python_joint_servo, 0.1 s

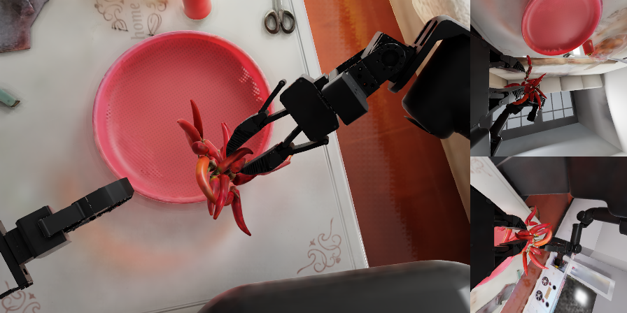R joints -28 -45 48 -105 -16 -11 69, 299 -4 307, -32 85 -42, 84 46 28, 24. L joints 17 21 29 -110 89 89 -19, 289 168 282, 35 -92 -18, -8 -22 97, 35. Camera 151 33 971, 22 -4 -97, -19 -98 0
right.servo_j([-0.481, -0.781, 0.845, -1.825, -0.280, -0.188, 1.196])
right.gripper.move(0.024)
left.servo_j([0.294, 0.373, 0.511, -1.919, 1.547, 1.557, -0.326])
left.gripper.move(0.035)

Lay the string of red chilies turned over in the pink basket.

right.servo_j([-0.446, -0.731, 0.802, -1.664, -0.386, -0.332, 1.208])
right.gripper.move(0.000)
left.servo_j([0.264, 0.416, 0.408, -1.786, 1.705, 1.541, -0.279])
left.gripper.move(0.034)
